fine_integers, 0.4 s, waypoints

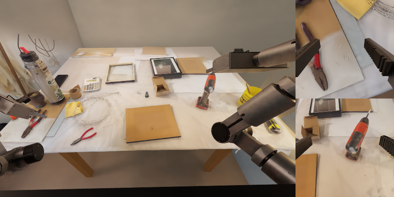R 580 -290 300, 76 0 -65, 0 -100 0, 92. L 542 518 104, 40 -11 -91, -41 -91 -8, 60. Base. Head 0 45. Camera 144 4 573, 72 -1 -69, -2 -100 -1
57965,-29039,30025,-28525,17,-13123,9200,54178,51833,10351,29801,-6678,6685,5951,0,0,0,-2,7858

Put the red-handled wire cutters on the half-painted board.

57982,-29079,30092,-28456,71,-13241,9200,51911,41337,8184,28703,-10319,6057,5972,9,-2,-7,-1,7838
